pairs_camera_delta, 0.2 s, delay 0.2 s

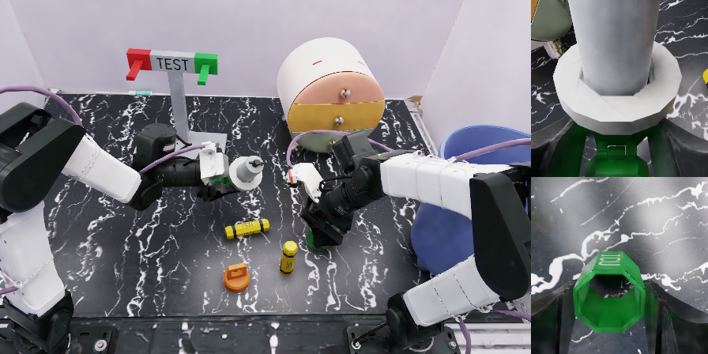R 113 115 818, -56 45 70, 32 -66 68, 47. L -64 2 839, 94 0 34, 9 96 -25, 46. Camera 708, 6 -69 -72

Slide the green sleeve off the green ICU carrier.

R: position x=+5 y=+3 z=+3 rotation rx=+0.0 ry=+1.2 rz=-0.3 grip=-45 | L: grip=-11
